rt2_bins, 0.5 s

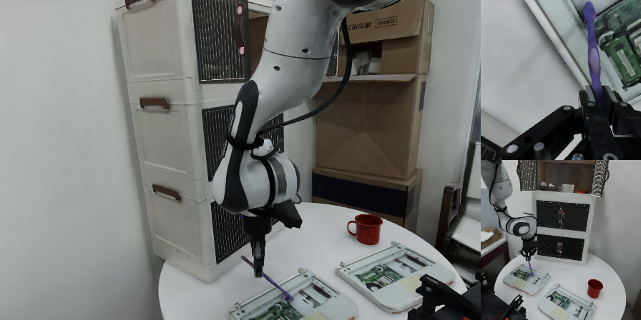R 555 142 106, 0 4 -100, -85 53 2, 13. Camera 18 501 580, 82 -50 -26, -53 -84 -6

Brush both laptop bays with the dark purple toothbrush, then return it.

0 122 96 132 125 129 128 254
